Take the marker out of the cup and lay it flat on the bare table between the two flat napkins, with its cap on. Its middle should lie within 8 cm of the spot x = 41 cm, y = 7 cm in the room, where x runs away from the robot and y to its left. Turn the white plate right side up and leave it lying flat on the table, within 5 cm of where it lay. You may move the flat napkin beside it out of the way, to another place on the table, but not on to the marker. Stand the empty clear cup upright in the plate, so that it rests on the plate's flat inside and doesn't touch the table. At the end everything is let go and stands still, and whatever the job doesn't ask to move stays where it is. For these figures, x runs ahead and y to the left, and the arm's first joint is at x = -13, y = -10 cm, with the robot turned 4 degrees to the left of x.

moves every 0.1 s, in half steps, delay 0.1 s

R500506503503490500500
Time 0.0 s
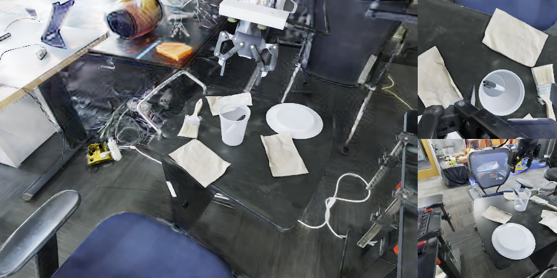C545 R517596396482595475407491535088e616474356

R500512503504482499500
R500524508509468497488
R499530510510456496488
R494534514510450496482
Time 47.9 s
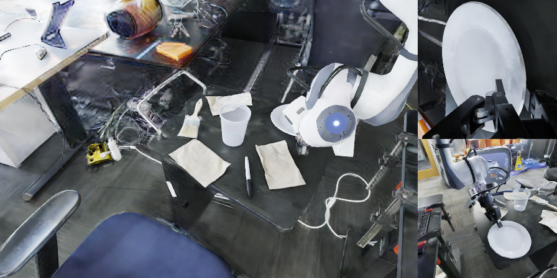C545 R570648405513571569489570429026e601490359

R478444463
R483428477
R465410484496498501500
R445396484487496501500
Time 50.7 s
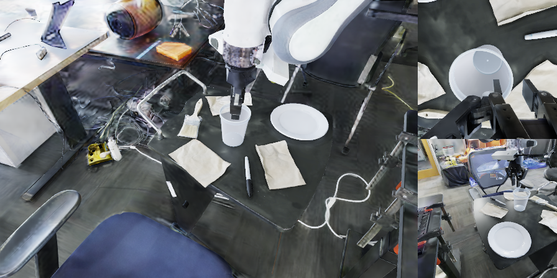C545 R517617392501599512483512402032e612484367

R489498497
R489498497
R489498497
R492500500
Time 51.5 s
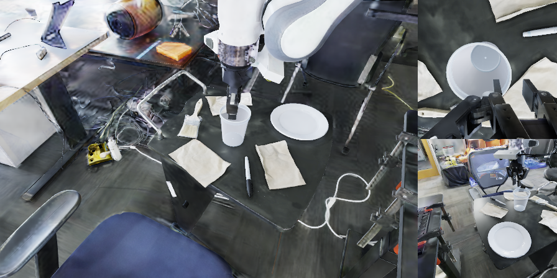C545 R515617392502600510484510402032e611486369

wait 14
R501510499
R503520497
R504534499
R503544500
R497548503
R493542504
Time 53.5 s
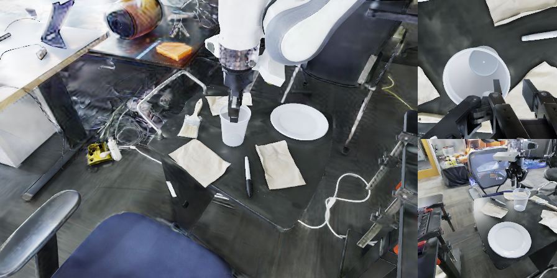C545 R516619391503600509485509402032e610486369

R490538507
R489532508506500503500
R487530510506500503500
R484530510504500504500
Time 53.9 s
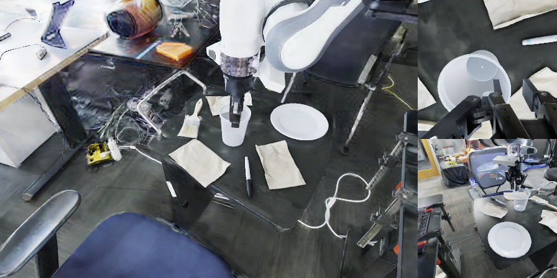C545 R517623391504600508485509402032e609488370

R483530508504502504500
R483530511504502504500
R483526511504502504500
R482522510506502506500
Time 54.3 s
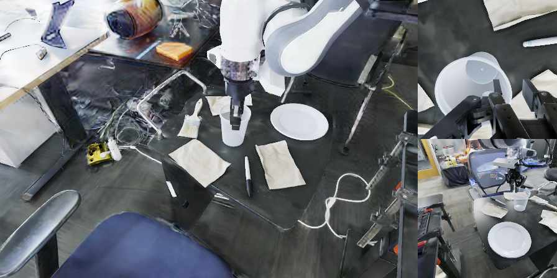C545 R517626391504600508485508401032e608489370

R482518510506500506500
R482514510506500503500
R483514508506502503468
R483514508506502503468
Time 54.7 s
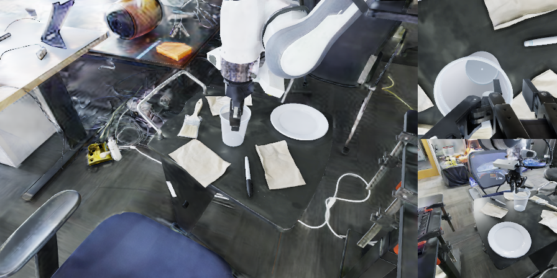C545 R517627391504600508485509401030e608490371

R487514507504502504472
R490510504503500503482
R496506504501500501491
R499504501500500500494
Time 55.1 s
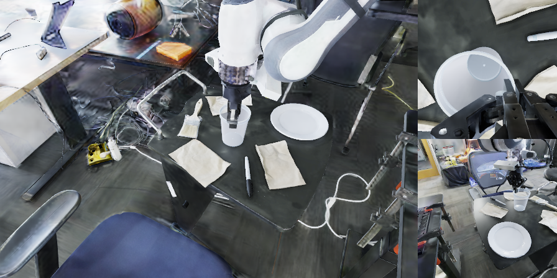C545 R515628392502599510485511402006e607491370

R500504500500500500495
R501504501500500500495
R501504501
R501504501
R501504501
R501504501
R503482500
R504462501
R527438510
R552414516
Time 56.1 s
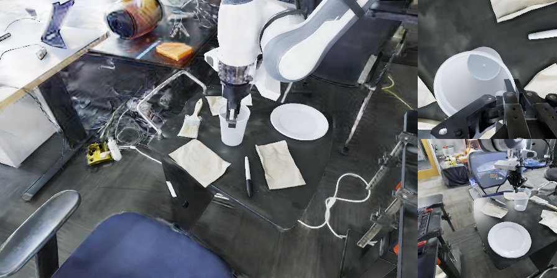C545 R515627392502599511484511402006e607491370

R582420523
R609434522
R620452519
R623466514494498497495
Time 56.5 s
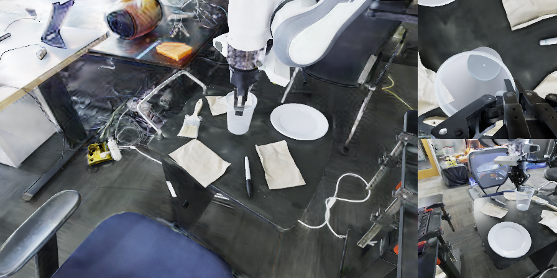C545 R521621398502599513483513402006e612485370

R622470512494496500495
R617472511494496500495
R619470512
R619470512
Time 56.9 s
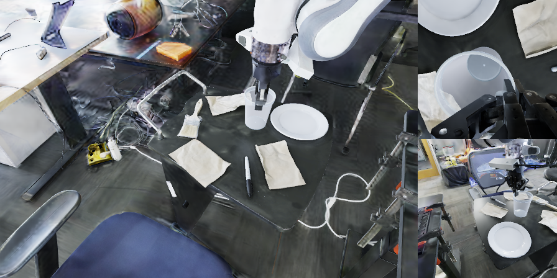C545 R535620404502599511483511402006e620479371

R616470512
R616470512
R616470515
R614472516
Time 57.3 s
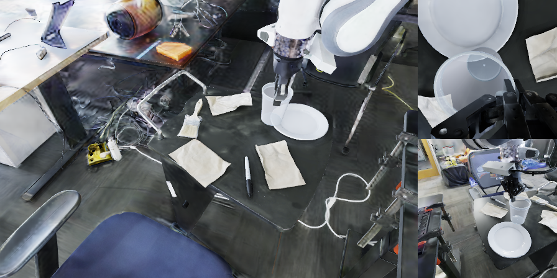C545 R549620408502599510483510402006e627474370

R616476518
R612478516
R605482512
R579480503
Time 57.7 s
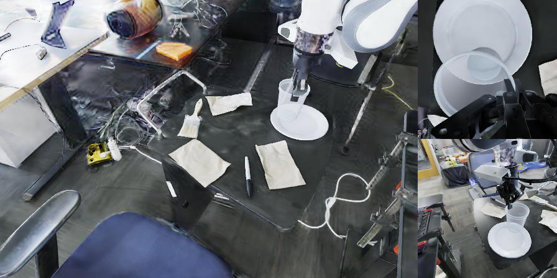C545 R563619413502599510483510402006e632471370

R557494495
R537506489
R527514487
R523518489
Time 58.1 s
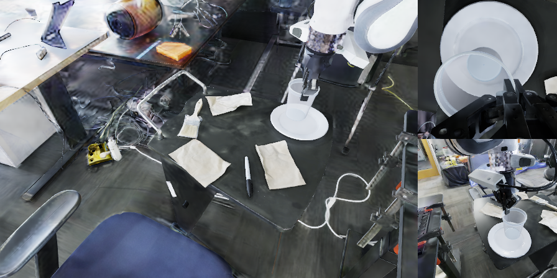C545 R569621414502599510483510402006e635470370

R517514492
R513514490
R510512490
R509510492
